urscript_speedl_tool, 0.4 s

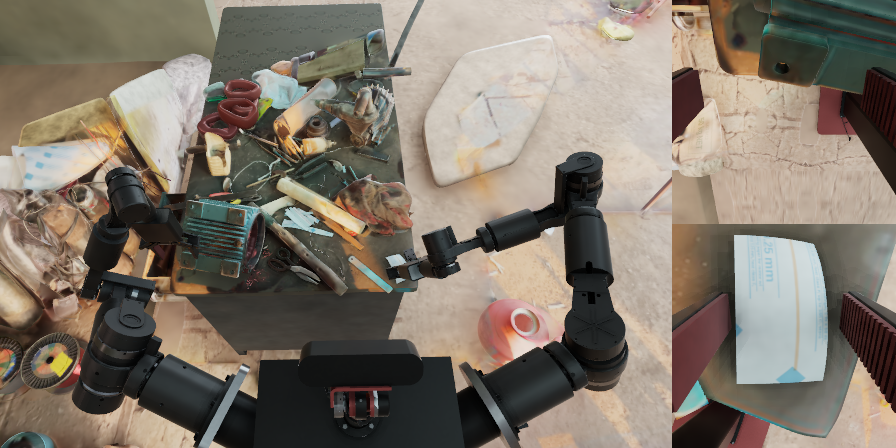R 186 1195 547, -16 89 43, 94 0 34, 65. L -449 1033 510, -1 100 1, 100 1 2, 86. Camera 1213, -1 86 51, 100 2 0

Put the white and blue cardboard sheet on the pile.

speedl(in_tool([-0.004, -0.003, 0.000, 0.01, -0.01, -0.02]), a=5) # right
rq_move(88) # right
speedl(in_tool([0.000, 0.000, 0.000, 0.00, 0.00, 0.00]), a=5) # left
rq_move(0) # left
